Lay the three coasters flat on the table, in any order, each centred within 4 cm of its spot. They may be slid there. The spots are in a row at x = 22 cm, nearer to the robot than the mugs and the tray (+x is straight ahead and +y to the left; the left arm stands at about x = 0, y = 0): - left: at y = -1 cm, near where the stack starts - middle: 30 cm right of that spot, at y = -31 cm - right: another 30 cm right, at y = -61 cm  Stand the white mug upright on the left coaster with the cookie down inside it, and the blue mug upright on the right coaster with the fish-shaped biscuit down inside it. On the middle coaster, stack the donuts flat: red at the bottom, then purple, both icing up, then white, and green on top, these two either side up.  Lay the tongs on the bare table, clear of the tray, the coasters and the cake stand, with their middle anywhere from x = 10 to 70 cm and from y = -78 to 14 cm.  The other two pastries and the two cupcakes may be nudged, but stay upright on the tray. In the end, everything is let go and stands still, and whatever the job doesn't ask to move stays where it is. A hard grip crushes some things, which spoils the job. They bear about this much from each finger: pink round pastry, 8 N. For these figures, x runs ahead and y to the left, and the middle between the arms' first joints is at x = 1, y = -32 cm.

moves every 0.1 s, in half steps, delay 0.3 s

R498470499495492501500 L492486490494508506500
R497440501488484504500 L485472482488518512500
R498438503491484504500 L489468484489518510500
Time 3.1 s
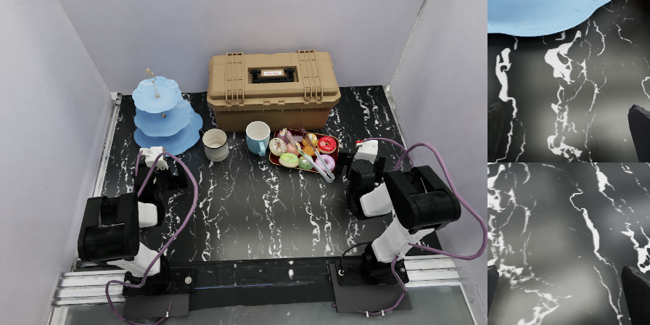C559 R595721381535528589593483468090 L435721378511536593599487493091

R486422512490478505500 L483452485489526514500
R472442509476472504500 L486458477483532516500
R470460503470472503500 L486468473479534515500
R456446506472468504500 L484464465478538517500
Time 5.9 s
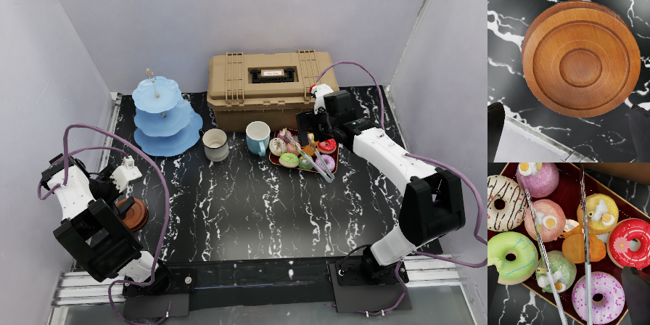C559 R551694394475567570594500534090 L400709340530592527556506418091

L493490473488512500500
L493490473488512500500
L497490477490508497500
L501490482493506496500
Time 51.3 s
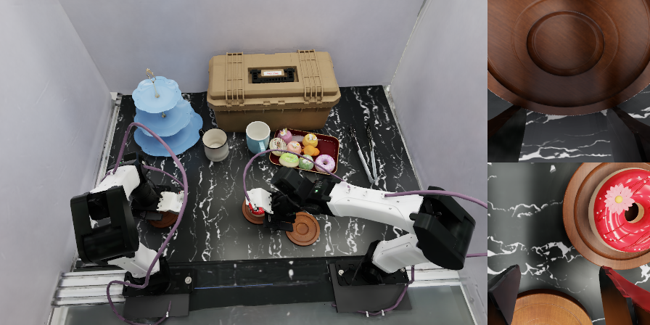C559 R515718328442582502493493600058 L417731344511599498485500401059

R539518444496448467500 L508502495
R536530456495460474500 L505504499
R529534468496470479500 L503502502
R524534484497480486500 L503502502
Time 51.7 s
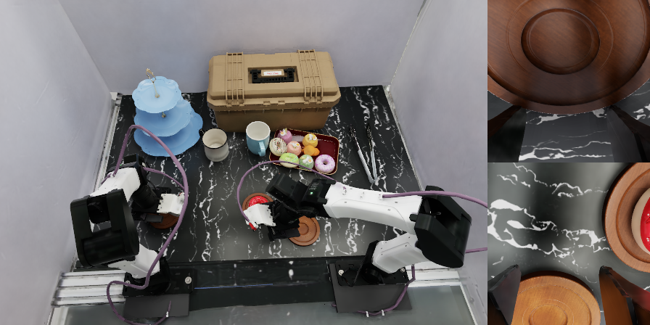C559 R518719321454588491469494595058 L417731343511599499485500401059

R522536487498486487500
R522532487497490489500
R515528490496492491500
R510524495497494493500
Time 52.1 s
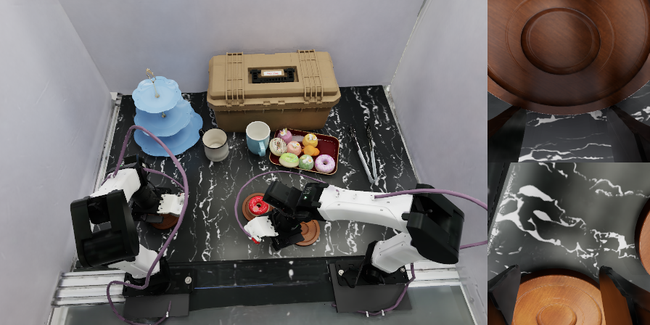C559 R521723317462591485456497590058 L417731343511599499486500401059

R510526495496496495500
R510528495496496495500
R511528493496496495500
R509520496496496495500
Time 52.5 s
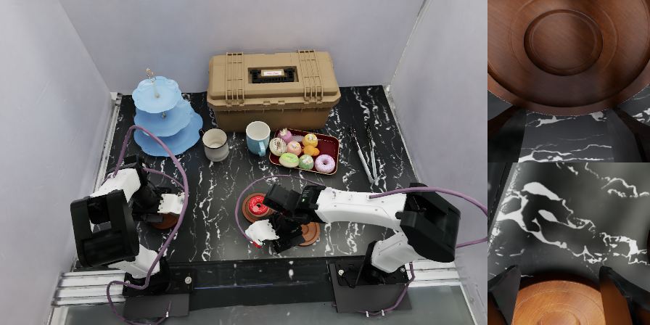C559 R522726317465592484454498589058 L417731343512599499487501401059

R509514496496498495500
R510510495496498495500
R510508495496498495500
R511508493496498495500
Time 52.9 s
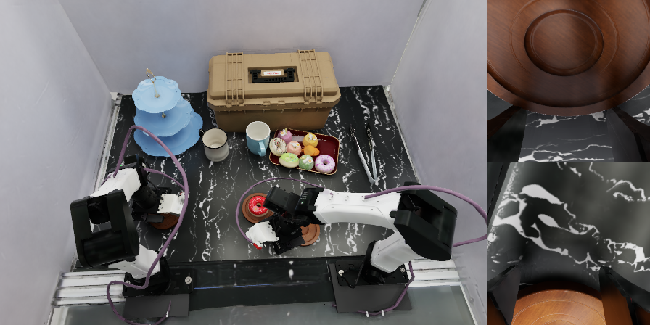C559 R522729317465592484453498588058 L417731343512599499487501401059

R513508494494498494500
R513508494496498495500
R511506493496498495500
R510504492496498495500
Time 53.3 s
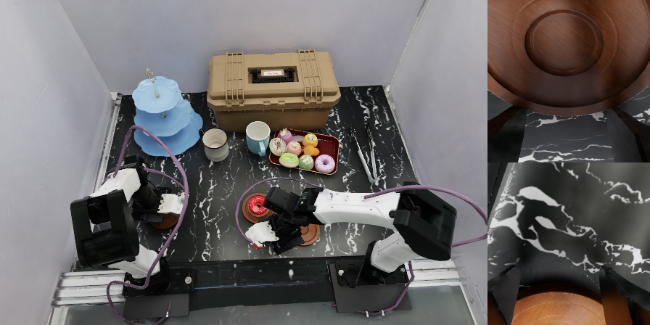C559 R522729317464592484453497588058 L418731343512599499487501401059

R507500492
R503500495
hold
hold
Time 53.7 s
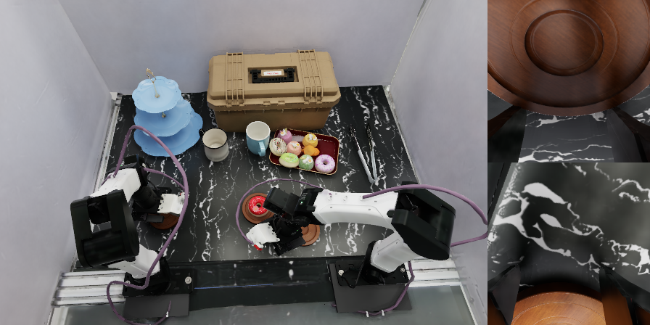C559 R523730316467593483452499588058 L418731343512599500487501401059

R496496500
R496496500
R495496501
R495496501
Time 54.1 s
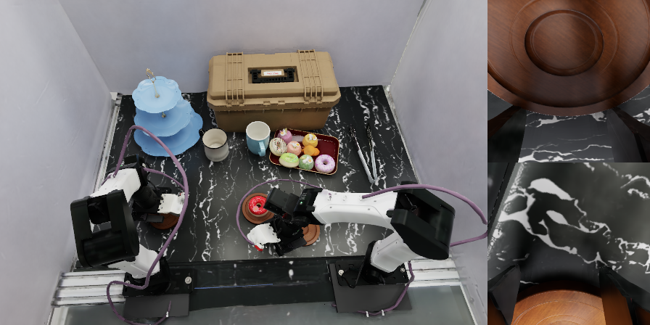C559 R524731316468593482452500588058 L418731343512599500487501401059

R495496501
R496496502
R496498502
R496498502
R496498502
R496498502
R496498502
R496498502
R496498502
R512496514501502503500 L487478502
R529494525502504501500 L477454503
R543496545500516500500 L494434517500498496475
R554498554500524500500 L513418536502496489475
R549498543500522500500 L527426537503496488482
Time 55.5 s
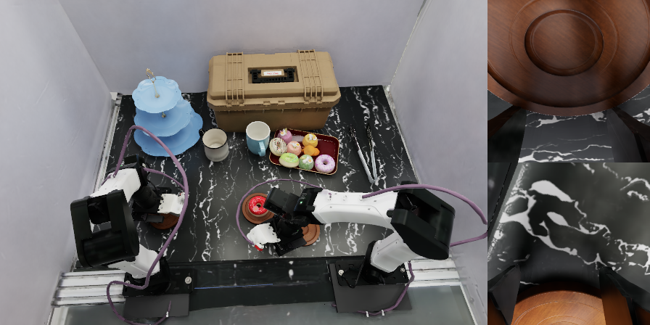C559 R524730316467593482452501588058 L417731343512599499487500401059

R549500539500522500500 L550442537500492481500
R550502533501522498500 L565458535498488476500
R557504537499526497500 L576464544496484472500
R563506538499528497500 L580464553499482471500
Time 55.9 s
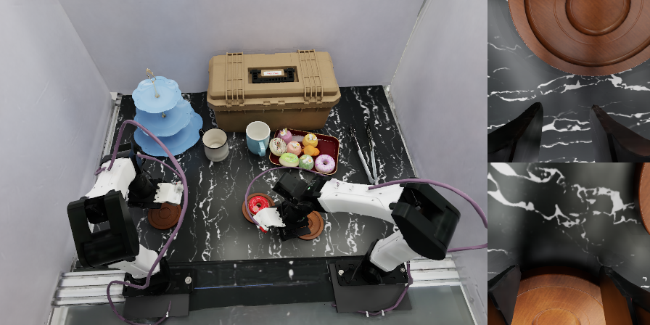C559 R529730326464592487464500593058 L418721348514599501487503401035

R564504537499530497500 L581462559500480469500
R565504532499528497500 L581460559500480469500
R564504529499528497500 L581458559501480468500
R566504526499528497500 L582458561501480468500
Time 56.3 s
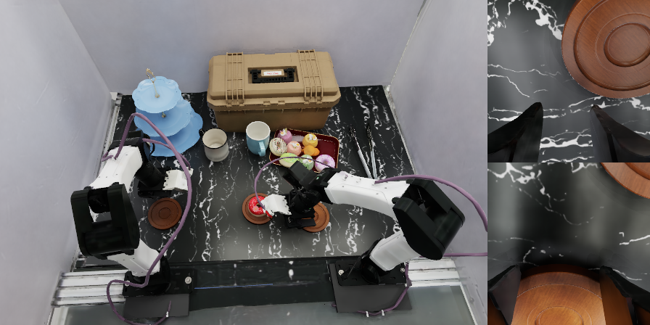C559 R535729334462592492478500598058 L428718355524597501490503401035

R568506522498530496500 L583458560501480468500
R570506519498530496500 L585458561499480467500
R570506519498530496500 L585456561499480467500
R571506517498530496500 L586454563499480467500
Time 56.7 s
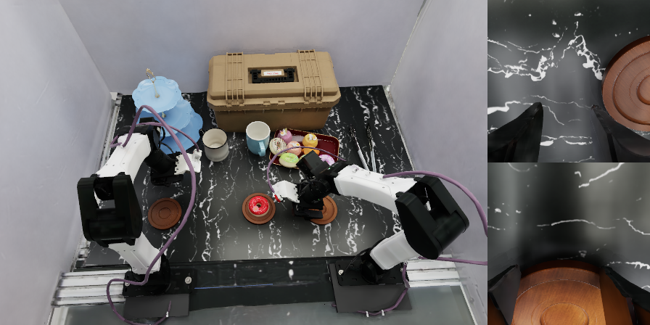C559 R543729341461592498495500600058 L439714364535594503497504400035

R572506513498530496500 L586454563502482466500
R570506507498530496500 L586454566502482466500
R571508503498528496500 L585452568505482465500
R559506498498524496500 L583452571505482465500
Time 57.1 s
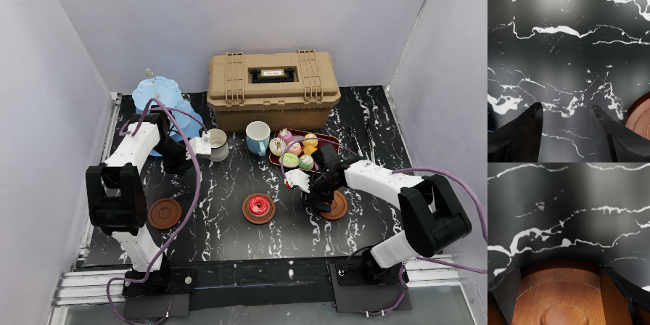C559 R552729347461592505512500599058 L450710372546589505504503400035

R548506494499518497500 L578452568505484468500
R534506490499514497500 L569454563506486471500
R529506487499510497500 L560458555507488474500
R523506488498508496500 L549462546507490476500
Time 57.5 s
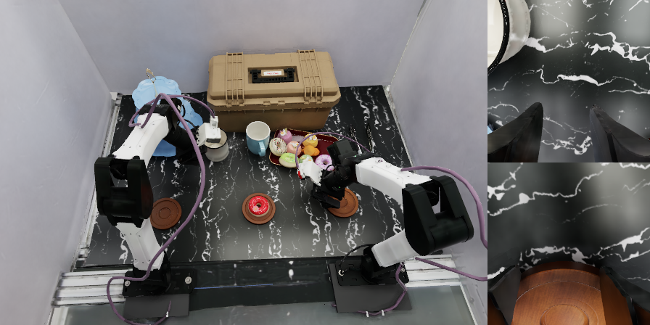C559 R561729351462592510526500596058 L461707379556583507512500401035

R520506486498506496500 L541462544508492479500
R515506486 L536464541509494482500
R512506484 L535464540508494484500
R512506484 L532466536508496484500
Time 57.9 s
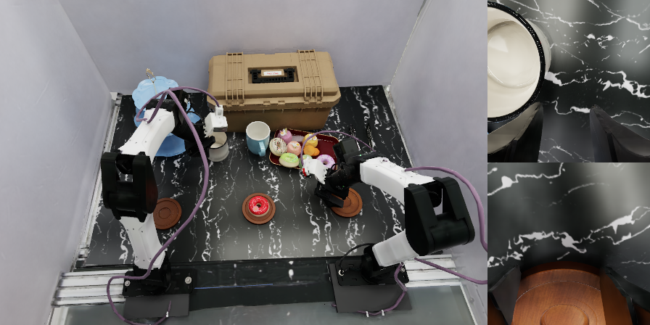C559 R564729351462592512531500595058 L468704384561578509517499401035

R512506484 L530466535509496485500
R512506484 L529468534509496485500
R511506486 L529468534509498485500
R510506487 L525468532510498487500
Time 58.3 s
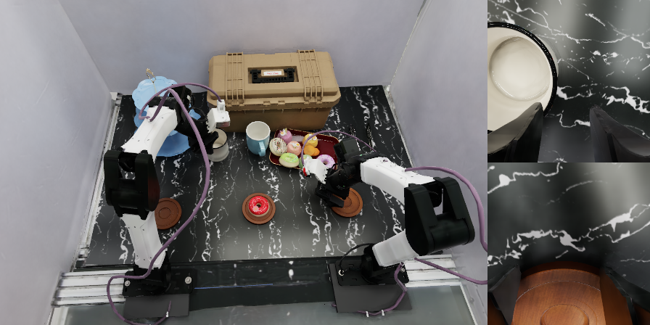C559 R564729351463592512531500595058 L471703387564576511519498402035

R508504491 L520470529510500487500
R506504494 L516472524509500489500
R506504494 L514472523511500490500
R505504496 L514472523511500490500
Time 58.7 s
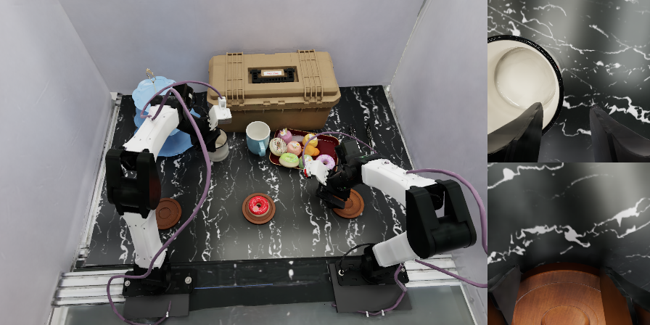C559 R565730350463592512531500595058 L473703388565575511521497402035

R503504495 L514472523511500490500
R503504495 L513474522510500492500
R503504495 L510480515507500492500
R503504495 L505490508
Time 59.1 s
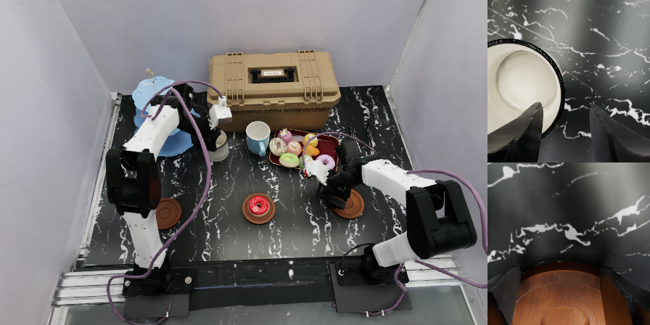C559 R565730350463592513532500595058 L474702389566574512521498402035

R503504495
R500504496
R500504496 L498504499
R500502496 L497504498
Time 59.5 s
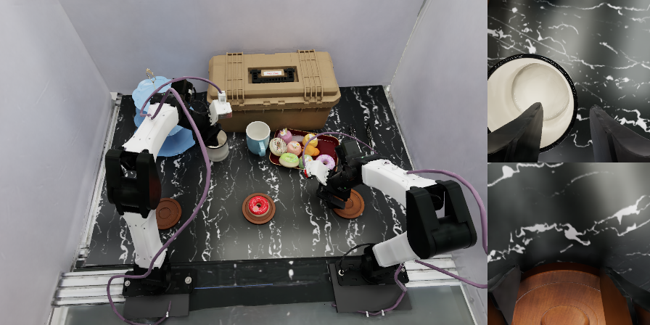C559 R565730350463592513532500595058 L476699392569571515521501402035

R500502496 L497504498
L498504499
L499504497
L499504497
L499504497
L498504499
L499504497
L498504499
L499504497
L498504499
L498504499
L498504499
R490480501 L499504497
R481456505 L499504497
R480434521502510504518 L498504496
R479414543510518511518 L497502498
R480414579524530519513
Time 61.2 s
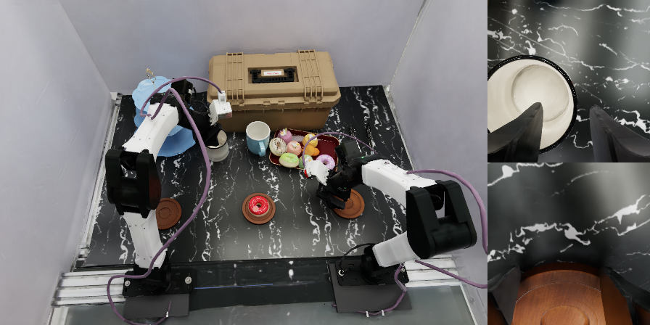C559 R565730350464593512532500595058 L476699392569570515521500402035

R483420595532538524500
R486432601535542528500
R486434613538544530500
R481428624544544531500
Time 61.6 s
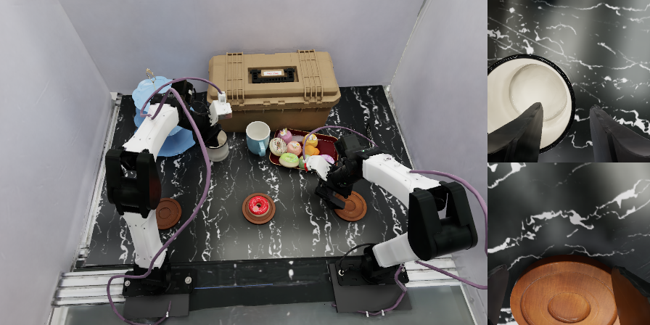C559 R565724350466593511541504591075 L476699391569571514521500402035

R478424629546544532500
R476420633548544533500 L509520496
R479420632546542532500 L516536493
R479424616543530526500 L513538494
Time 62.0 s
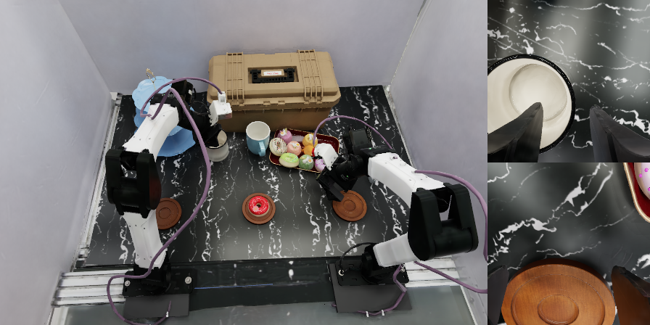C559 R567722357465591524562503579075 L476699391569571514521500402035

R482426611542526523500 L511530502
R484430605539524521500 L505522510506498501500
R487432602538524518500 L502524513506498501500
R489434596536520517500 L499524509
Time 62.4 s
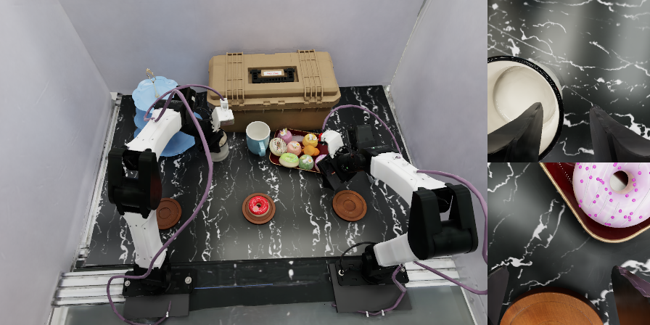C559 R567719366464585539576502565075 L477705389569571512519498402035

R488440589536514514500 L497522510
R490446583535510512500 L498524508
R490454578533508511500 L498524508
R490460571532506510500 L498526508
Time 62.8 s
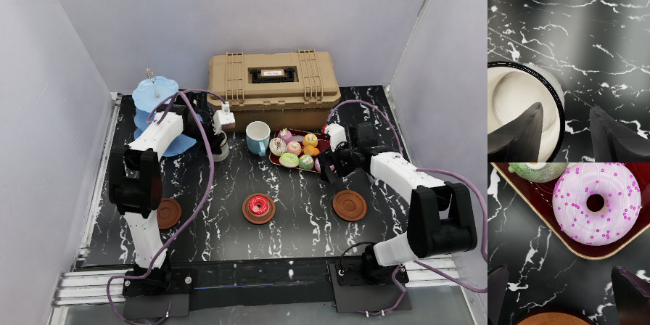C559 R567718371465581547583504555075 L478708389570570513519499402035

R490464567530506509500 L498526508
R493466559526504507500 L497522505
R491464553525500506500 L497516505
R491462550525498506500 L497512505
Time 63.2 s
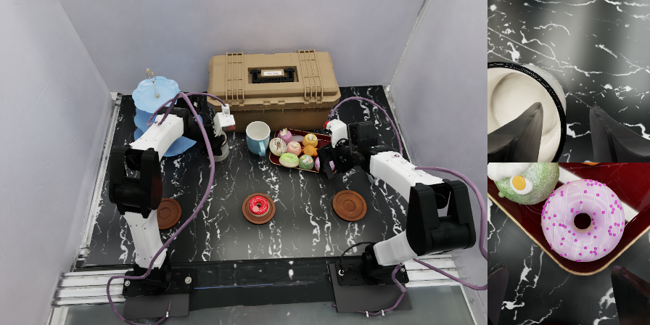C559 R566717375466578552586504551075 L478710390570570514519500402035

R490460548525498506500 L497510505
R490460548525498506500 L497510505
R491460546523498505500 L496510502
R490464543523498505500 L496510502
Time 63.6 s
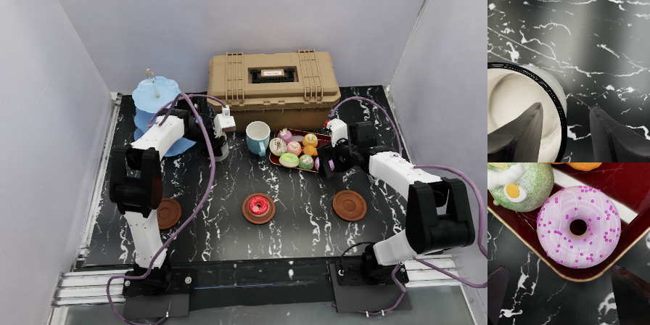C559 R566718376466577554587504549075 L478712390570570514519501402035

R492468537519498504500 L497506501
R493472531515498502500
R495478520511498502500
R496482514506498501500
